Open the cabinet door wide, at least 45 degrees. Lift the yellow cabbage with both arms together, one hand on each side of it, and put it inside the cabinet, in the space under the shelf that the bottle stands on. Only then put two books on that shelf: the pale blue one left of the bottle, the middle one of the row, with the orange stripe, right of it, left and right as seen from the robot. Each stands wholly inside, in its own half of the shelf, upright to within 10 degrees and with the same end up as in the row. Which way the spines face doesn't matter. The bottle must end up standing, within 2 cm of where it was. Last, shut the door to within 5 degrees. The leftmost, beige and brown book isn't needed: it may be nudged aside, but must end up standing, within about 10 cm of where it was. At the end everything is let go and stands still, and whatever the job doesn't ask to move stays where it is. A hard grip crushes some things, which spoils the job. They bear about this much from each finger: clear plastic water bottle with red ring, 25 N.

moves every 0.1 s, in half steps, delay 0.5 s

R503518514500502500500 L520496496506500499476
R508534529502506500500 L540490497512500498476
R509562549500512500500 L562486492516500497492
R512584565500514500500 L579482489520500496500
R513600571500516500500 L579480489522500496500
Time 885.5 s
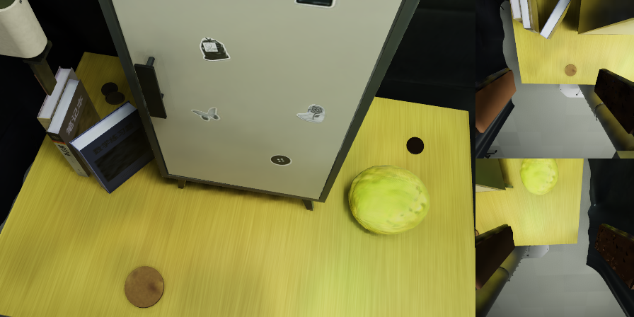C562 R607649314499600500597501476084 L418637354501600499598499482084

R514602573500516500500 L577480490522500496500
R516604572502516502500 L575484488520500496500
R513604571504516499500 L569484489518500499500
R515604570504516499500 L566484492518502499500
R514604573504516499500 L566486492518502497500
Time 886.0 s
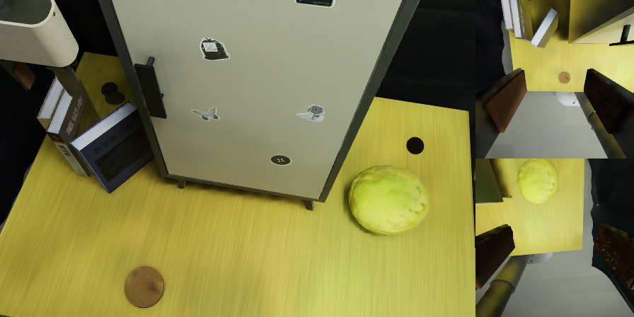C562 R609667328499600500594501466084 L435634351503599514598499483060

R516602572506516499500 L560488497516500497500
R514602573506516499500 L559492501516500497500
R513604571506516497500 L549504511512500498500
R512604573510514498500 L541514521508502499500
R513602571510514498500 L526522530
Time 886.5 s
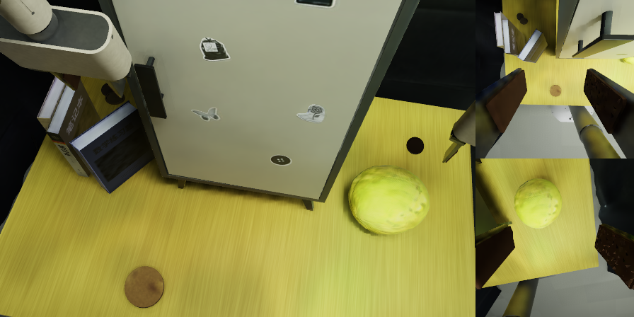C562 R612695348498600504588503452084 L453630349505595530598500483060

R515602568510516498500 L513526534
R509588559510512498500 L510522531
R510574551509510496500 L507518525
R509550539507508497500 L505508513
R505534526504506499500 L503500504
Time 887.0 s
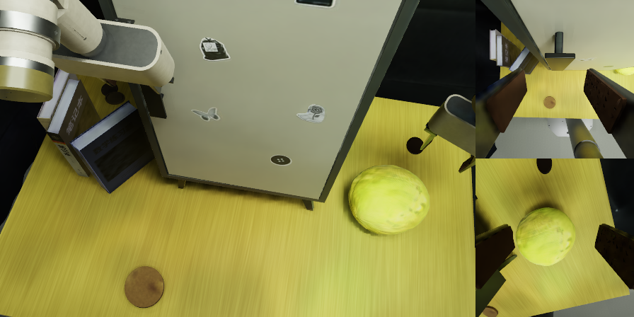C562 R615723368500599512580507440084 L464633353506592539598501482060

R505516513 L502496502
R503500506 L504496501
R505496503
R505496505
R505496505
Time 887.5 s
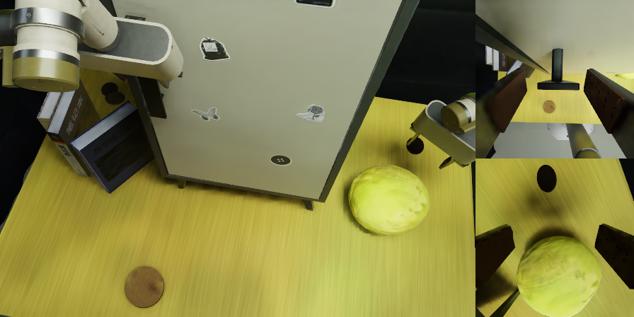C562 R617740379502598518574510434084 L465637358506592539598501482060

R507496503
R505498503
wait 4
R500518500 L500500500500500500494
R500538500 L500500500500500500494
R500562498 L500500500500500500488
R500580498 L500500500500500500488
R499584496 L500500500500500500488
R497580496 L500500500500500500488
R490568488 L500500500500500500488
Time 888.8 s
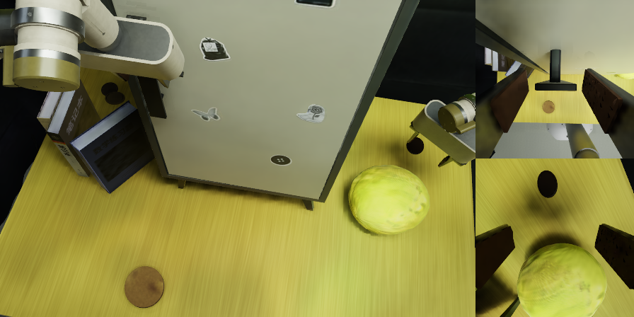C562 R618743381503598520573511433084 L466637358507592539598501482056

R484556481 L500500500500500500488
R476532470500502500500 L499500494502496500488
R470512461498504500500 L498502488502494500494
R465504456496504503500 L499500484500492500494
R467502453496508503500 L500498480500492500494
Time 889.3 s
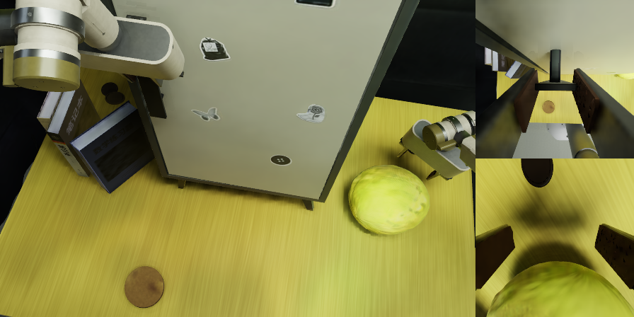C562 R617765380503598519573511433084 L466637358507592539598501482030

R461500442496512503500 L501500473500490500504
R451500434496514503500 L500500469500490500500
R449502432494516503500 L500498467500490500500
R447502433494516503500 L500500467500488500500
R443502433494518503500 L504500467500488500500
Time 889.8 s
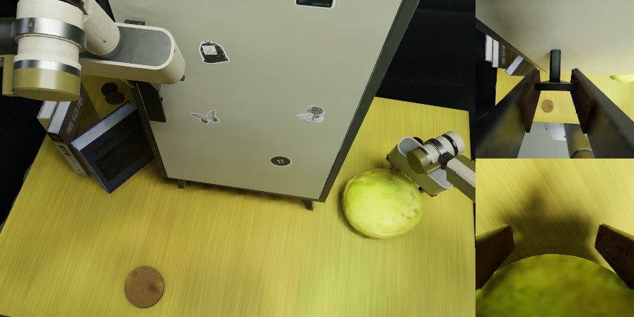C562 R608769370503598518570511430084 L465637354505592540599500487030

R441502436495518505500 L504498467500490500500
R438502438495518505500 L504498467502490500500
R438502438493520503500 L506500466502488500500
R432500442493520503500 L506500468500488500500
R430502444494522503500 L506498468500490502500
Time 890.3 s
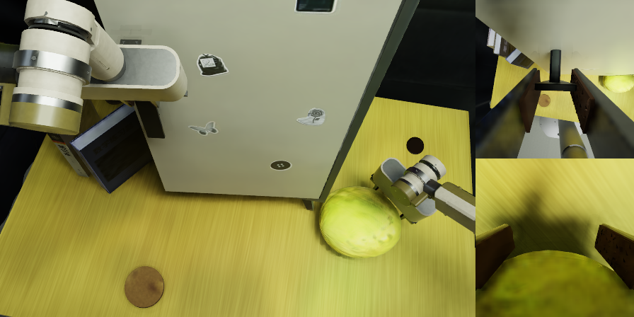C562 R594769352503599513557509418084 L465637345500592540600500499030

R429502446494522503500 L508500466500490502500
R427502449493522503500 L508500466500490500500
R424502453493524503500 L508498468500490500500
R422500456494524503500 L510500468500490500500
R419500458496524503500 L512500467500490502500
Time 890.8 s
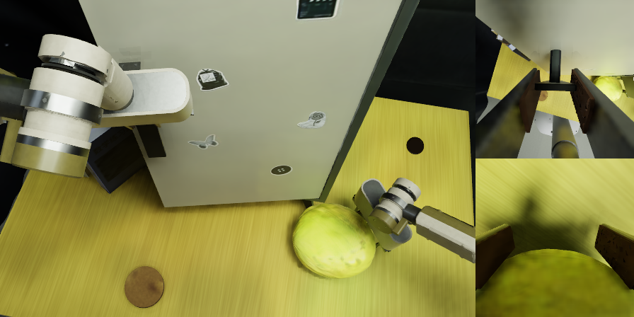C562 R578769336502600506538505408084 L467637336496592540599500510030

R418502463496524501500 L511500470500490502500
R416502467498524500500 L511500471500490500500
R413500472500524502500 L511498473500490500500
R410500476500524502500 L512500475500492500500
R411500480498524500500 L508500478500494502500
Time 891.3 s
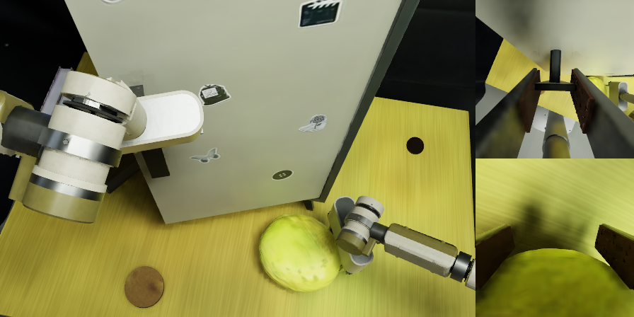C562 R557769323500600501514500401084 L469637327491592539598500522030

R420500485498522500500 L507500482500494502500
R427500489500518502500 L508500486
R446500494500512500500 L508498488500498500500
R462500495500508500500 L506500489500496500500
R482500499 L503500495
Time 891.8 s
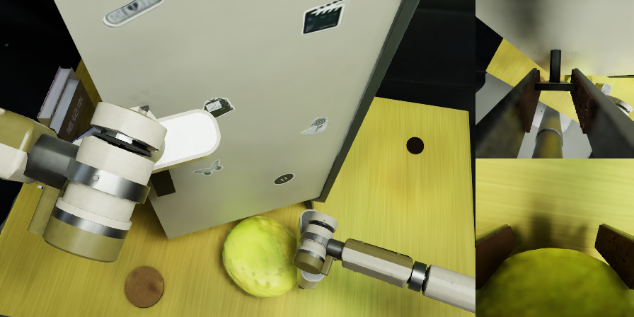C562 R537769317500600500492500400084 L471637321487592538595500531030

R496500499
hold
hold
R518496497 L500500500500502500514
R535492491498502502500 L500500500500502500514
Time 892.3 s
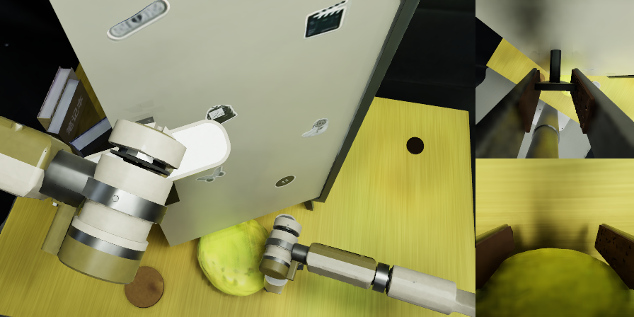C562 R522769314500600499479499402084 L473637317485591538594501535030

R527488483489512516500 L500500500500500500505
R518488476479522530500
R517484472473532538500 L497476496
R521482470467540543500 L495452495
R520484476465548539500 L486456490498500498500
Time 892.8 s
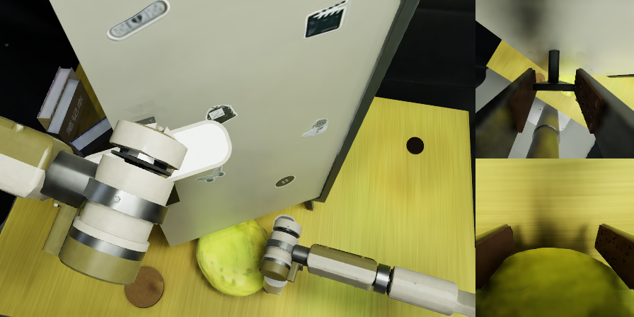C562 R525768313499600499479499402084 L473636317486591538594501534043

R515486483465552533500 L477464484495502495500
R509488484465552531500 L447466469490510492500
R508490486464552527500 L422468456488516492500
R504492487462554525500 L425472480483532495500
R501492486458554526500 L436480506475548497500
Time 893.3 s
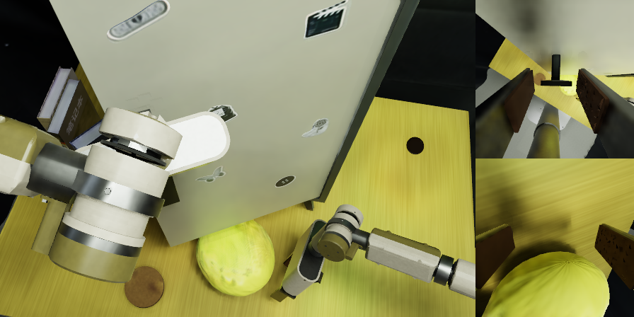C562 R527764306463591481458465416084 L472630316486592537594501534044

R500492488458552524500 L453490523477556494500
R500494488458550524500 L468496535482564493500
R498494488456550525500 L477502539488566490500
R498498488456550525500 L483504542493564487500
R498498488454548525500 L488506545497566486500
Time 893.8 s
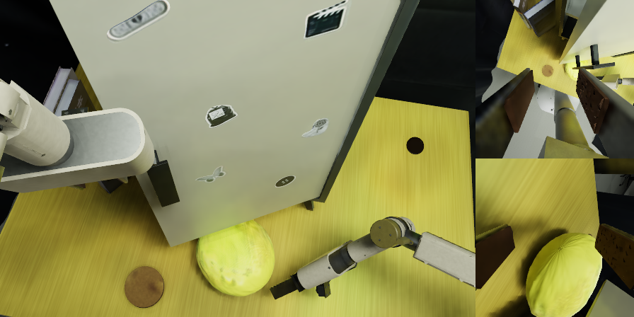C562 R526759302426565482442425468084 L455622310498597524600500507044

R498500488452546525500 L493508548499566486500
R494502491454546527500 L499510549501566484500
R494506489454546527500 L505512548501566482500
R496508489452546527500 L515514546504564479500
R493508487451544530500 L525514544506562477500
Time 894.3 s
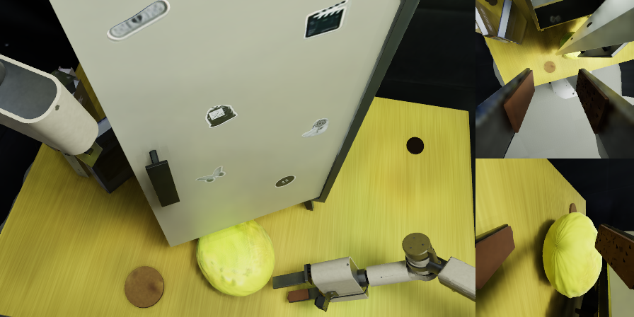C562 R525757299408540499462412529084 L450623320517598509582491443044

R492510487453544531500 L535514536508562476500
R490512490453544531500 L546514528512562475500
R488514490453542533500 L552514519514560475500
R486514490454542535500 L559514511515560473500
R482514491454542535500 L552514494512544479500
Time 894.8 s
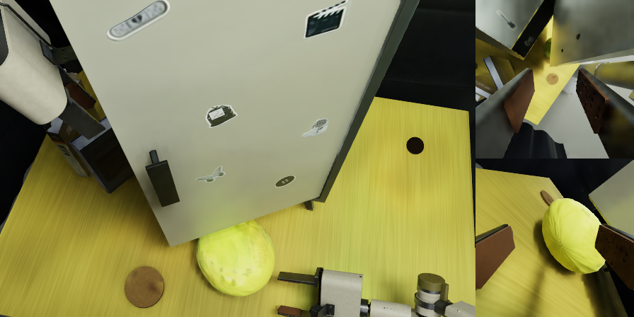C562 R524758298406521528507433574084 L453626333537593495527484405044

R480514492456542537500 L544512484508526486500
R473516495456542539500 L538508466505512493500
R469520498458542538500 L536508453500500498500
R468518502464540537500 L543508449500496500500
R462516503470536536500 L550510450500494502500
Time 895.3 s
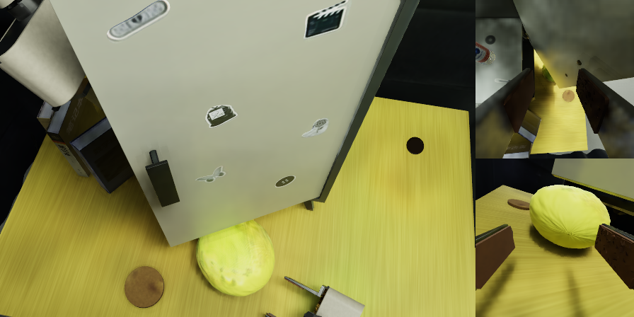C562 R522761298419511558555479581084 L467629338552583482471497404044

R468512502480524526500 L559512448500494502500
R476508501487516519500 L570512448502494500500
R486504499494508509500 L569514446500494500500
R496502499 L571516444500492500500
L572516448500492502500
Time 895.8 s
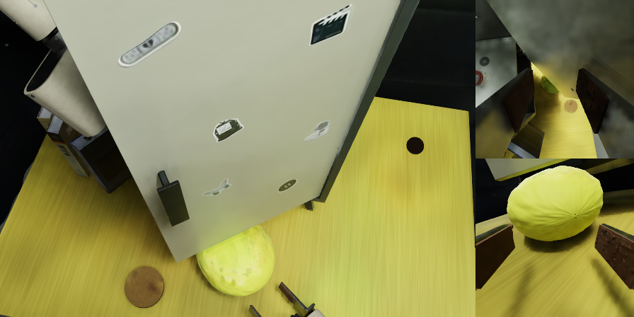C562 R516765298441511580579524556084 L477631328554582482469499405044

L572518448500492502500
L577518453502492502500
L578518459502494502500
L569514469500494500500
L561514478500494500500
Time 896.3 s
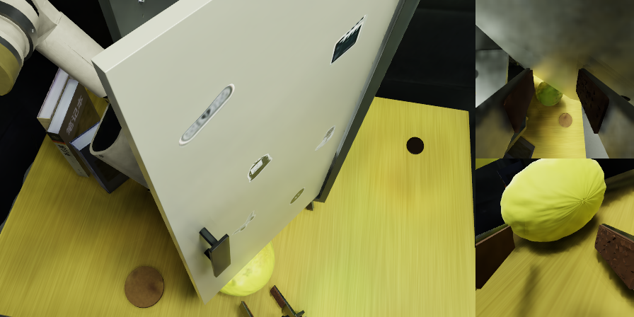C562 R512766298448512585581538545084 L498635312556582486478499402044

L554512484500496500500
L546510487500496502500
L537510493
L533508494500498500500
L518504497
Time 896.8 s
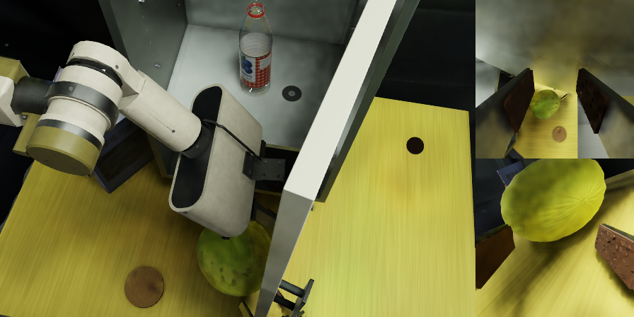C562 R512766298448512585581538545084 L518638304557582492486500401044

L504502497
hold
hold
L496522509507500505500
L492544520512502508500
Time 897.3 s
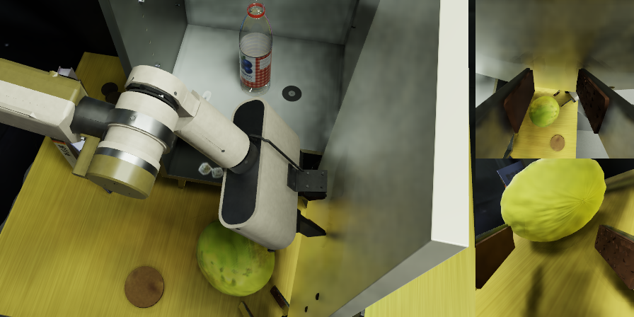C562 R512766298448512585581538545084 L527640302556582493489500401044

L478576533519506515500
L461600544526508521500
L456610545528508521500
L454614545528508521500
L451616544524506522500
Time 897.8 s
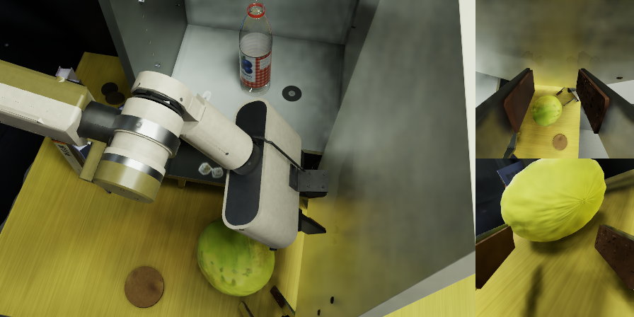C562 R512766298448512585581538545084 L526644305554584497489504401044

L454616545522504522500
L453616543522500518500
L451616540521496516500
L446616537521494512500
L447616532520492506500
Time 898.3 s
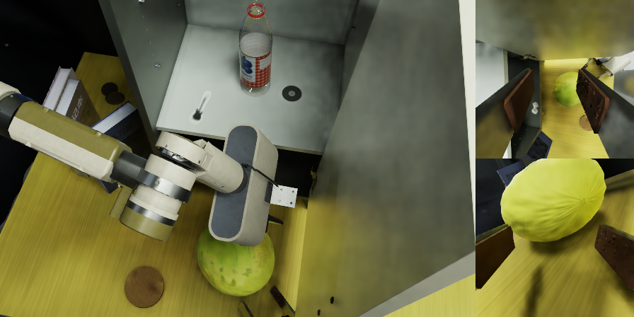C562 R512766298448512585581538545084 L515670318538591517480526406044

L443610531521490502500
L438610528522490498500
L434606527527494491500
L429606522530496488500
L425608512535504489500
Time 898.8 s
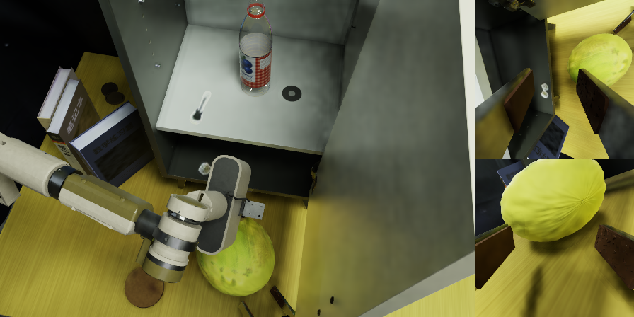C562 R512766298448512585581538545084 L502700331523589540477545414044

L428612505537512493500
L431614503540520497500
L442616497540526499500
L458608492532524498500
L479594488522522496500
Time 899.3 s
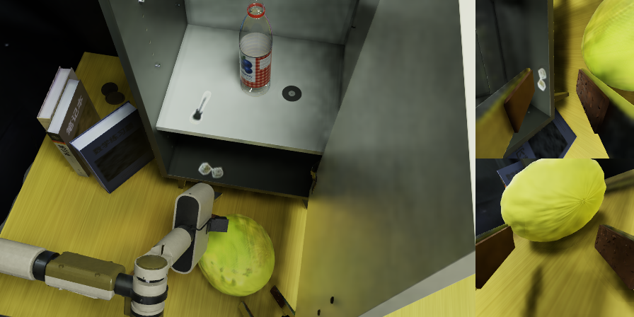C562 R512766298448512585581538545084 L486726339528572564486569429044

L490566490513516495500
L494546491507510497500
L499524494
L502504498
hold
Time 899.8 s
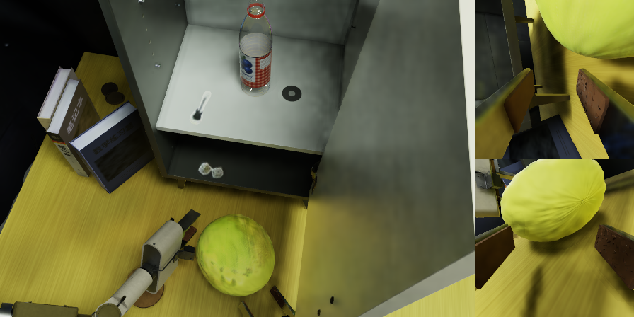C562 R512766298448512585581538545084 L474756339549542576481591462044

hold
hold
hold
R493500507 L509500494
R486500515 L518502486
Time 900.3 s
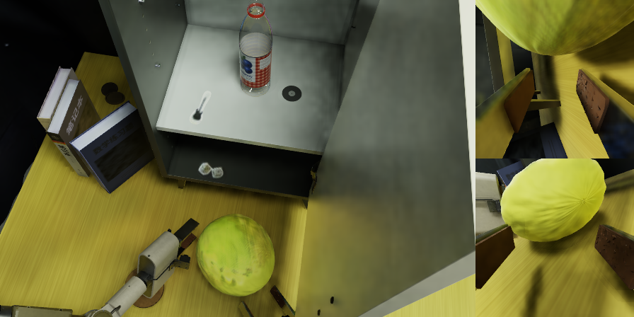C562 R512766298448512585581538545084 L473763338553539575480592466044

R485498519 L521502484
R486498521 L521500484
R486498521 L520500486
R487498519 L518500486
R490498514 L516500487
R492498512 L514500489
R492486510505502503500 L505486495
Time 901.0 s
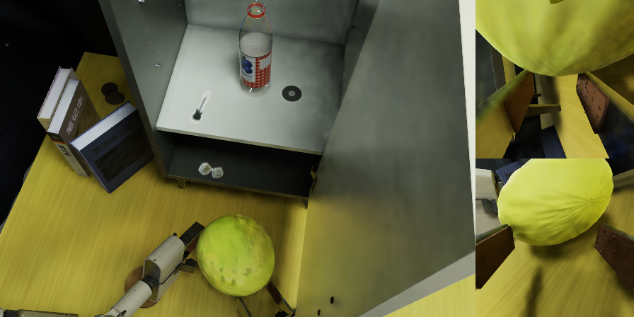C562 R509766302448512585581538544084 L477762335553539576481592466044

R488474512509504504500 L498474498
R485464515511506506500 L492464501504502499500
R481456516512506508500 L491458504506502497500
R481460516512504508500 L491460504
R485462515511504506500 L493464503504502499500
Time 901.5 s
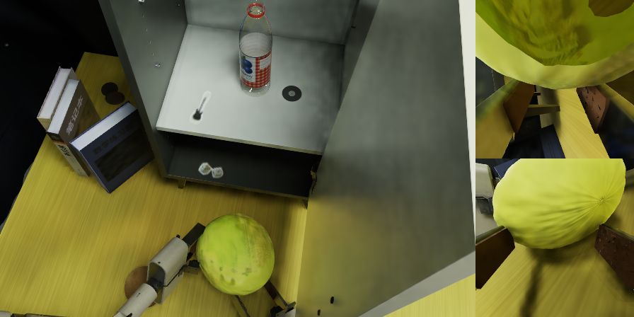C562 R507767303448512585581537545084 L478763335551539577481592466044

R488470512509504504500 L496472503
R491478508507504503500 L500478500
R495488505 L502488498
R499496504 L504496497
L506498497
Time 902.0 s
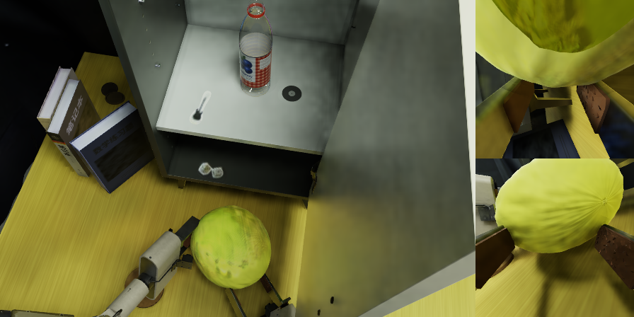C562 R503757306452499588581537545084 L474752337551536578482593469044

L505498495
L505498495
L505500495
L505500495
L505498495
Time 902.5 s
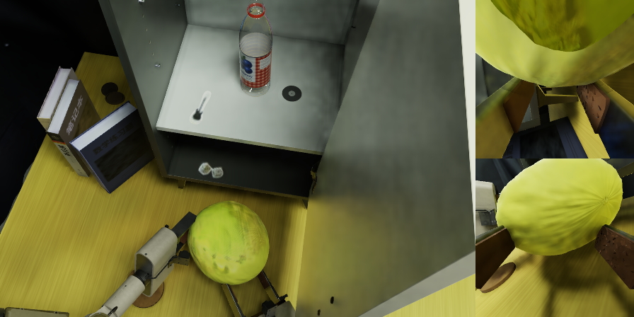C562 R503754307454495589582537544084 L473750338551535578483594469044

L505498495
L505500495
L506498497
L505498495
L505498495
R497480507507502503500 L502480500502502498500
R492462512511506506500 L499462504504502497500
R491448518516508509500 L500448510506502497500
R492436522521508512500 L500436512506502497500
R497436525523510512500 L503434516504502497500
R499436527522510510500 L508436521504500497500
R501446540518508509500 L511446535
R506456552514506508500 L512456544
R508472562509504504500 L515472556
R509486568507502503500 L516486562
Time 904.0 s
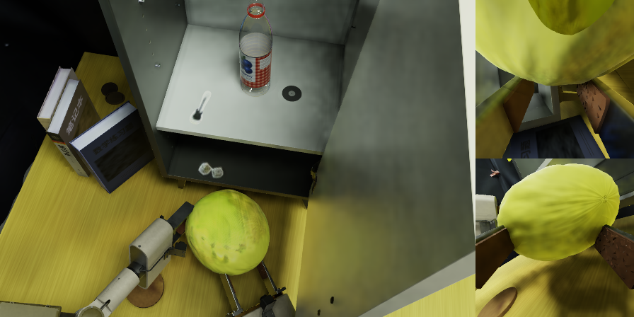C562 R502741311461479590581538544084 L473737341553531579485595473044

R511492569 L516492562
R509494570 L516496564
R511496567502502500500 L516496564
R511496569 L516496564
R508496564504500499500 L517496558
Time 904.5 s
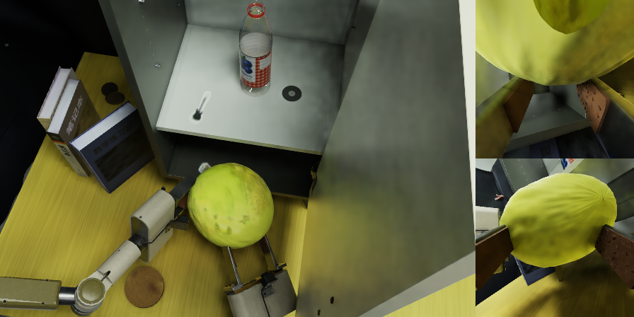C562 R504730324469464588581538544085 L475727353552530580485595474044

R509496557 L514496552
R506504542500500498500 L511504537
R503510526497500496500 L510510521
R501512514495498497500 L508512511
R500512508 L507512503
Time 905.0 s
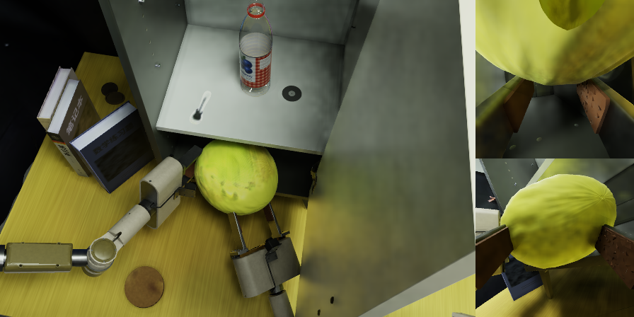C562 R507730342470463588581538544085 L478726371552530580485595474044

R504506497 L498506500
R502500489 L490502502
R505502485 L489502498
R506500480 L487500496
R504500489 L491500498
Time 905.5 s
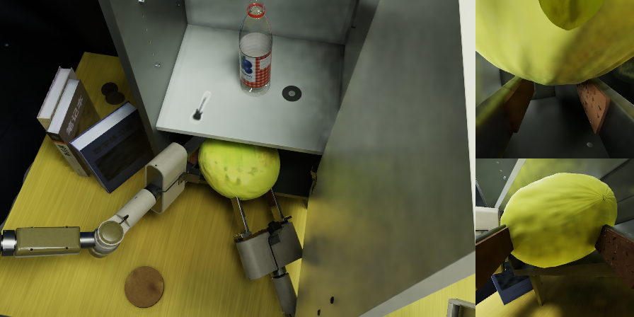C562 R508732350468464588581537544085 L480728379552529580486596474045

hold
hold
hold
R496500478 L496498476500502500521
R492500457 L491494451500500500521
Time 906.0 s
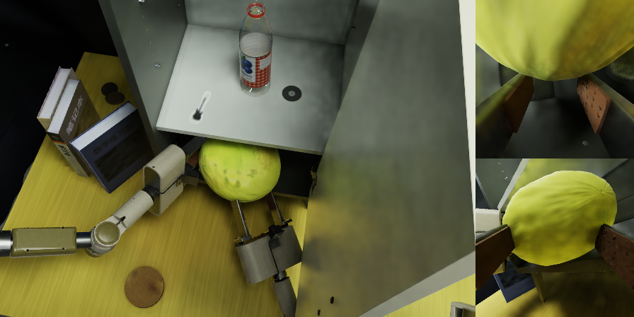C562 R508732347468465588581538545085 L479729378554530579486595474045

R491518465495496493500 L483498440499490492505
R492534479492492487500 L478502437499480484500
R493564487487480472500 L485510432492472469500
R493594493482470459500 L496514425485468454500
R516600489487466452500 L511514431480474449500
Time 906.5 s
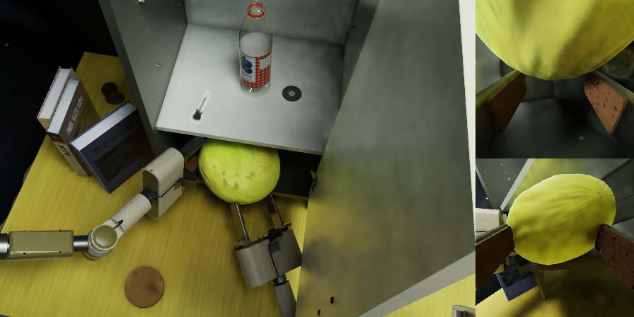C562 R507732343468465588581538545085 L478728372555529579486596474066

R532600484488462447500 L527512440476482448500
R562584470493464452500 L534508451476484448500
R588566459501468461500 L537506456476486446500
R605536454502472477500 L536504465474486446500
R615508450501476494500 L537504469474486446500
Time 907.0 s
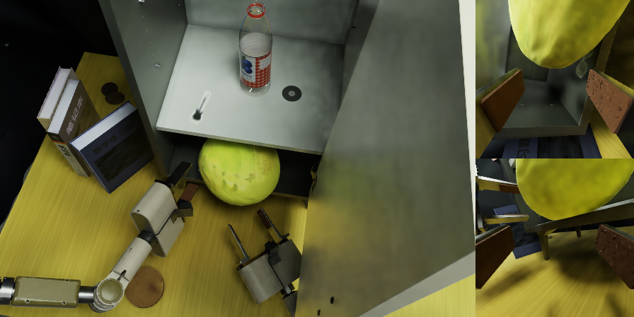C562 R505752338442490581578520559085 L475729355542522588526590466066

R610482447505476495500 L538502475474484446500
R603464442511474492500 L539500478474484446500
R594446439511474492500 L542498484476484448500
R586434439511476492500 L541500490477484451500
R568418440502484498500 L533498502483488465500
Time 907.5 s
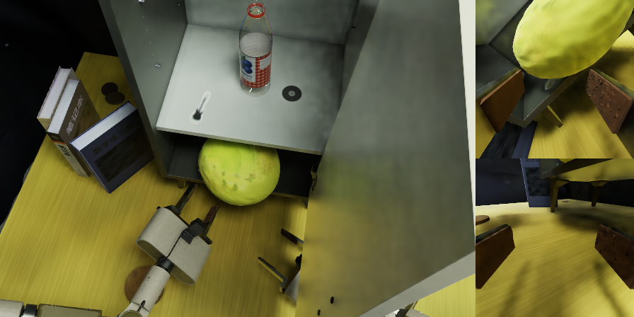C562 R527766326420510559560501580085 L484730344540522589572553455066

R550408444491492504500 L525498512490492479500
R525408449480502514500 L518500533496498491500
R508416458471512520500 L517498550
R503440471476510515500 L516496562
R500460480481506510500 L517498568
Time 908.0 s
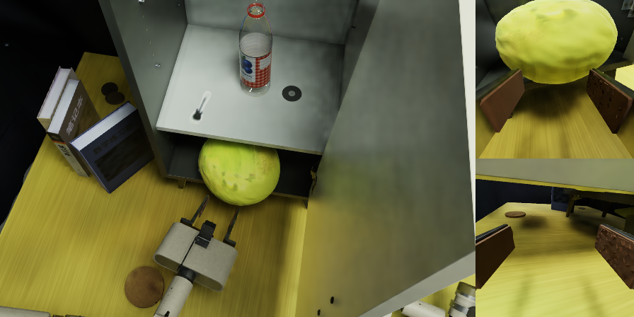C562 R549749309409511541540493591085 L493731341537524590592505461066

R498480490491504506500 L519498568
R499496496 L518496566
L516496562
L515496560
L514498550
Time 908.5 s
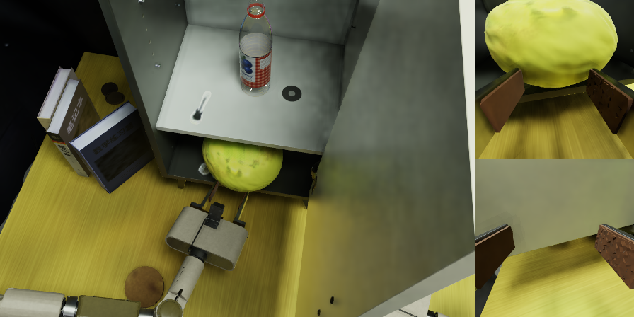C562 R551731300410507543543515589085 L497731353537525590592500462066

L512498543
L506498523
L501496506
hold
hold
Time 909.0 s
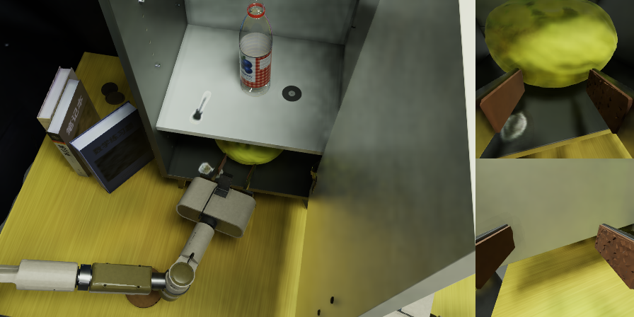C562 R551729299410506544544518588085 L502731369537525590592500462066

L498498476
L493494452
L490494437
L487494429
L470494451489490498500
L453492478479482498500
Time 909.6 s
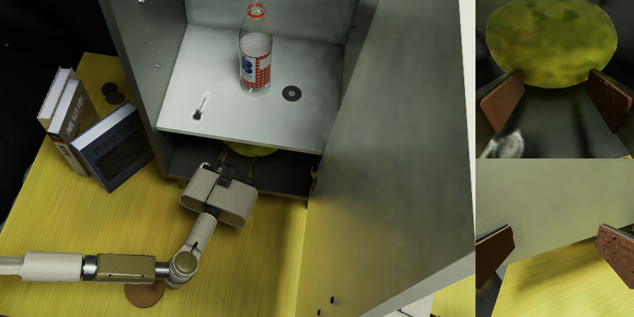C562 R551729299410506544544518588085 L503730372537524590593500462066

L420484485468472502500
L389480484456464506500
L381476484454466517500
L375472487456472527500
L377470493457480532500
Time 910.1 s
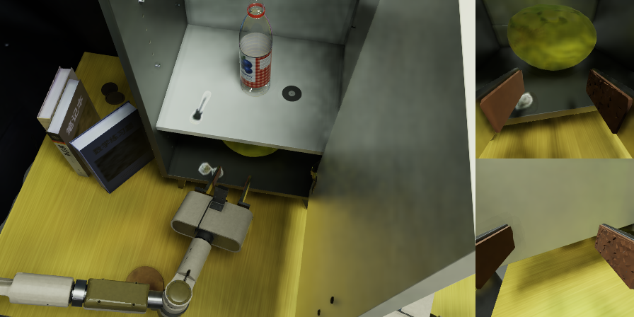C562 R551729299410506544544518588085 L496728358530531590595497469066

L374468499456488539500
L377460517456494539500
L379458527456498537500
L396448552458516524500
L412442574457532508500
